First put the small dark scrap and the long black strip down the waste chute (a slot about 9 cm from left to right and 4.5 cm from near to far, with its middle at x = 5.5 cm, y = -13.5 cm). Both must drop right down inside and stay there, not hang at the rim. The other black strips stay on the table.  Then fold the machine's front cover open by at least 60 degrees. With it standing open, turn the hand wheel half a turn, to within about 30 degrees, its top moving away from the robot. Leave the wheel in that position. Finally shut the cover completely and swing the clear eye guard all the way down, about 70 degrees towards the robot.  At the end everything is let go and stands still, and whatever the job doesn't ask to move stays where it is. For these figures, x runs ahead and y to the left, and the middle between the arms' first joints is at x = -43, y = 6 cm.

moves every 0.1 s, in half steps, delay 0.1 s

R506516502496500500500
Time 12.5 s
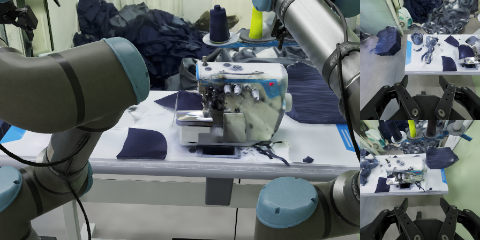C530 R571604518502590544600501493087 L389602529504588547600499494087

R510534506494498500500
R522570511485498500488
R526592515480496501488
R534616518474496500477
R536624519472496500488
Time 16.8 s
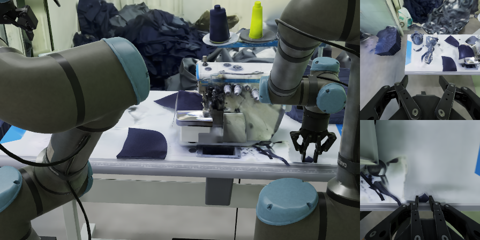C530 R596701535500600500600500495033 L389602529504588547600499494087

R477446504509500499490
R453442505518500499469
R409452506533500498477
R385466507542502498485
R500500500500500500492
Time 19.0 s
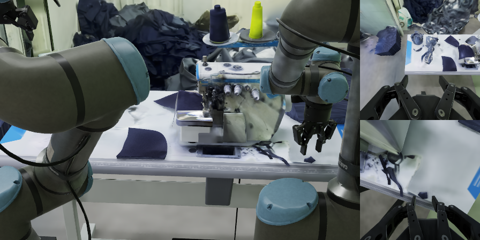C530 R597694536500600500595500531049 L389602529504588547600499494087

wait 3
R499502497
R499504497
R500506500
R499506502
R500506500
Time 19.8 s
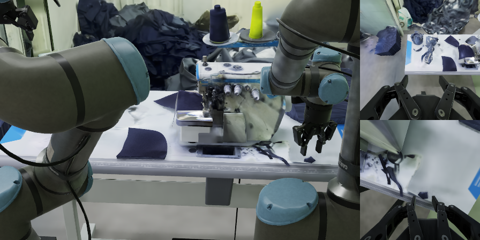C530 R597694535500600500595500531049 L389602529504588547600499494087

R500504500
R500506500
R500504500
R500504500
R500504500
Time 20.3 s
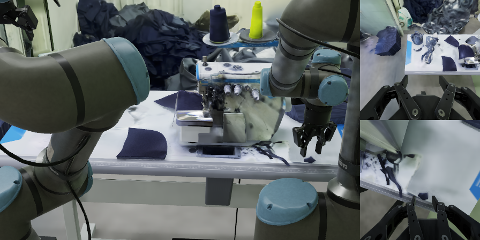C530 R597695535500600500595500531049 L389602529504588547600499494087

R500506500
R500508500
R500506500
R500506500
R501506498
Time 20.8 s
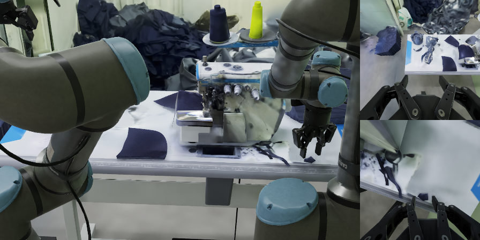C530 R597697535500600500595500531049 L389602529504588547600499494087

R501506498
R500504500
R500504500
R500506500
R500506500
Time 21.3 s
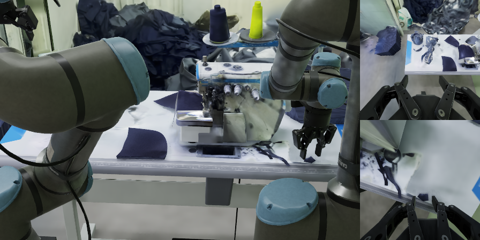C530 R597698535500600500595500531049 L389602529504588547600499494087

R500506500
R500506500
R500506500
R500504500
R500504500
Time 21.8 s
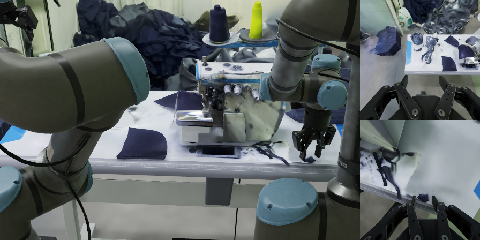C530 R597699535500600500595500531049 L389602529504588547600499494087

R500506500
R500508500
R500506500
R500506500
R500506500
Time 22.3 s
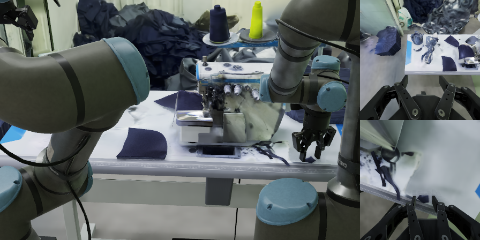C530 R597700535500600500595500531049 L389602529504588547600499494087

R500506500
R500504500
R500504500
R500504500
R500504500
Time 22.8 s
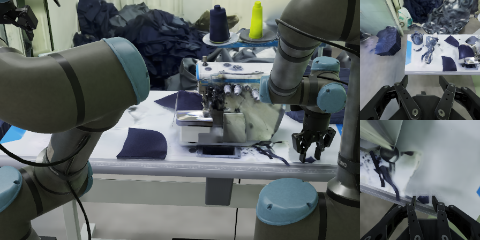C530 R597701535500600500595500531049 L389602529504588547600499494087

R500504500
R501504498
R501504498
R500500500
hold
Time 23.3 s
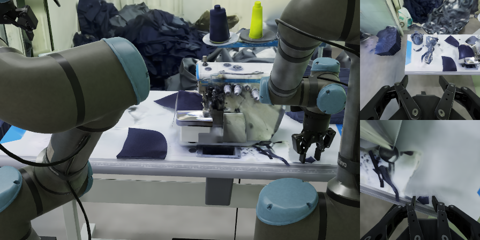C530 R597701535500600501595500531049 L389602529504588547600499494087

R500498500
R500496500
hold
hold
hold
